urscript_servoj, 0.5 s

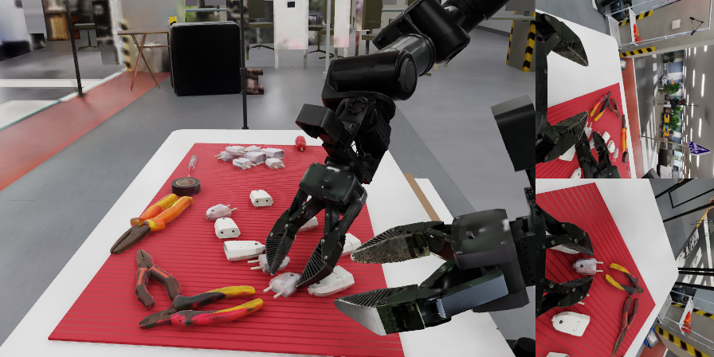R joints -50 -4 74 -72 -55 39 -17, 492 202 24, 46 54 -71, 77 -64 1, 44. L joints 0 88 -56 -108 67 -34 15, 442 370 126, 90 -25 -37, -27 -96 0, 86. Camera 483 787 395, 6 -93 -36, -100 -6 0
servoj([-0.8678, -0.0643, 1.2856, -1.2520, -0.9608, 0.6832, -0.2949]) # right
rq_move(137) # right
servoj([-0.0068, 1.5375, -0.9731, -1.8888, 1.1709, -0.5937, 0.2582]) # left
rq_move(23) # left

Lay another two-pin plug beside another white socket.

servoj([-0.8457, -0.2202, 1.1409, -1.4952, -1.1291, 0.8290, -0.5036]) # right
rq_move(133) # right
